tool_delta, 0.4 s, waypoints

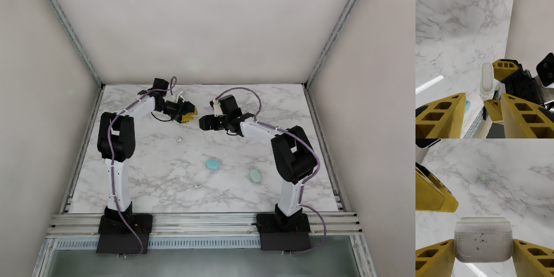R 1 836 578, -59 68 43, 80 43 43, 59. L -56 817 601, 88 47 0, 47 -88 2, 38. Camera 951, 0 86 51, 100 -1 0

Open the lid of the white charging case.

R500500500500500500495 L499507522500500504499
